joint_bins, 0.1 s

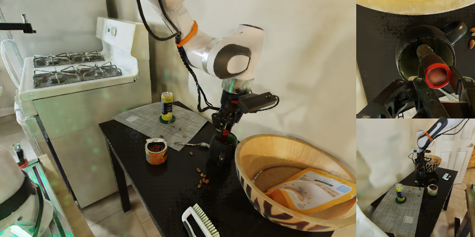R joints -28 27 12 -108 -5 133 -92, 602 -187 138, -1 3 -100, -97 23 2, 38. Camera 108 -429 515, 61 59 -53, 71 -70 4

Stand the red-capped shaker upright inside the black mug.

128 128 128 128 128 128 128 179
